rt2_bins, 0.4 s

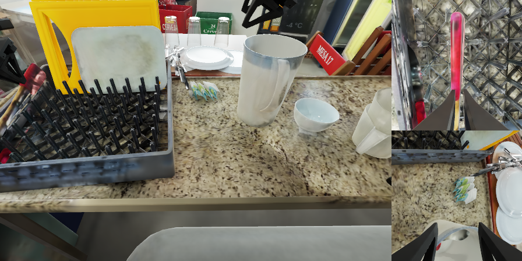R 541 -59 326, 36 48 -80, 92 -7 38, 44. L 506 503 187, 27 -12 -95, 5 -99 14, 8. Base. Camera 63 60 447, 71 -1 -71, -1 -100 1

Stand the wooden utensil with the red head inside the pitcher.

0 118 148 118 109 105 150 127 136 98 145 96 116 124 255 128 128 128
